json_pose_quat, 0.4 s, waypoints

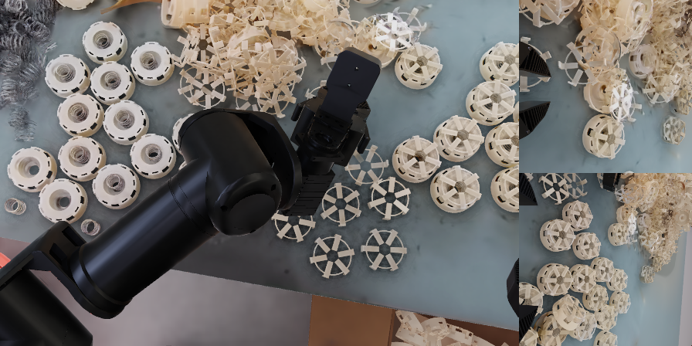R 363 -332 141, 77 23 -60, 26 -96 -3, 94. L 551 -79 37, 68 -21 -71, -30 -95 0, 26. Camera 258 1 745, 22 4 -97, 17 -98 0
{"right": {"position": [0.363, -0.332, 0.141], "rotation": [0.073, -0.887, -0.111, -0.443], "gripper": 0.094}, "left": {"position": [0.551, -0.079, 0.037], "rotation": [0.058, 0.913, -0.140, 0.379], "gripper": 0.026}}

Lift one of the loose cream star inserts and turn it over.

{"left": {"position": [0.550, -0.080, 0.018], "rotation": [0.057, 0.914, -0.139, 0.378], "gripper": 0.014}}
